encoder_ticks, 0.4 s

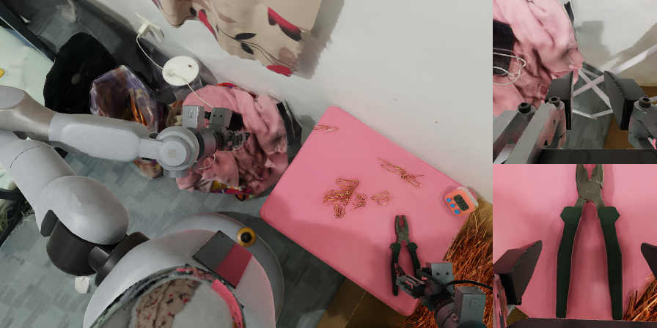R joints -153 20 103 121 51 -39 -32, 328 -381 704, 37 28 -88, 60 -80 0, 86. L joints 39 -20 27 -138 -119 -9 -59, 361 165 658, 55 -21 -81, 35 -82 45, 30. Camera 154 7 1669, 14 10 -98, 58 -81 0
311,2279,3224,3428,2633,1602,1683,86,2491,1822,2354,482,700,1948,1380,30

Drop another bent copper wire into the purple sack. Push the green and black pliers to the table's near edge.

311,2279,3224,3428,2633,1602,1683,86,2418,1626,2392,494,799,2134,1327,30
